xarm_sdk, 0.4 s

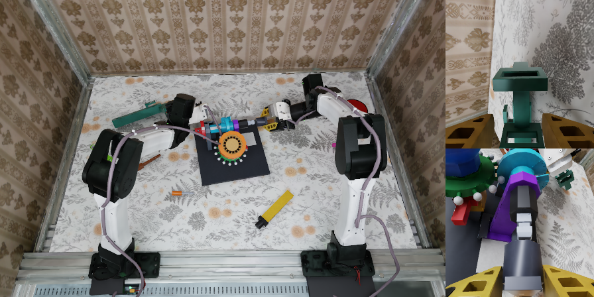R 430 -120 114, 4 89 -46, 90 16 40, 27. L 500 178 86, 80 19 -56, -52 -22 -82, 35. Camera -161 0 965, 50 2 -87, 0 -100 -2
right.set_servo_cartesian([430.0, -120.5, 114.3, 138.9, -52.3, 134.9])
right.set_gripper_position(251)
left.set_servo_cartesian([500.0, 178.0, 86.0, -124.3, -4.2, -73.8])
left.set_gripper_position(317)

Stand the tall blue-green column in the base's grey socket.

right.set_servo_cartesian([430.7, -119.3, 116.1, 138.1, -52.4, 135.6])
right.set_gripper_position(0)
left.set_servo_cartesian([498.0, 180.9, 82.0, -124.7, -3.6, -73.1])
left.set_gripper_position(305)
